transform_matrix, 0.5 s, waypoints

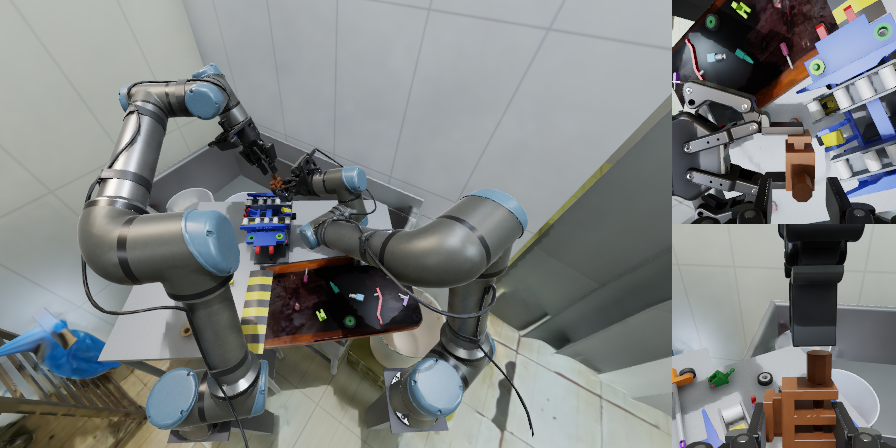R 595 110 318, 39 82 -42, 90 -43 0, 45. L 613 134 377, -18 -38 -91, 38 82 -42, 39. Camera -92 -51 951, 63 -4 -77, -4 -100 2
right matrix: 0.180 0.903 0.391 0.595 0.381 -0.430 0.818 0.110 0.907 0.001 -0.421 0.318; gripper: 0.045
left matrix: -0.906 0.382 -0.181 0.613 0.423 0.822 -0.381 0.134 0.003 -0.421 -0.907 0.377; gripper: 0.039

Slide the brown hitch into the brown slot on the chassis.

right matrix: 0.181 0.903 0.391 0.595 0.382 -0.430 0.818 0.110 0.906 0.001 -0.422 0.316; gripper: 0.005
left matrix: -0.906 0.382 -0.181 0.607 0.423 0.822 -0.380 0.121 0.003 -0.421 -0.907 0.338
